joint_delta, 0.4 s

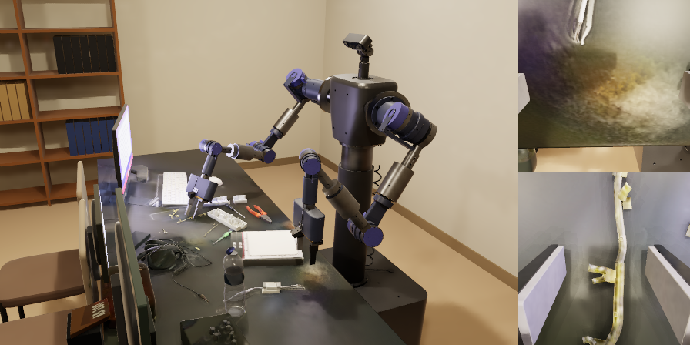R joints 135 -87 -92 -63 11 78 -9, 677 -146 25, 45 22 -87, 44 -90 0, 47. L joints 58 82 -92 -109 -12 139 -18, 421 474 115, 2 0 -100, -1 -100 0, 90. Camera 1028 1676 890, -32 -88 -34, -94 34 0

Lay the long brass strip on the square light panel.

R498500500502501496498499 L500500500500500500500499
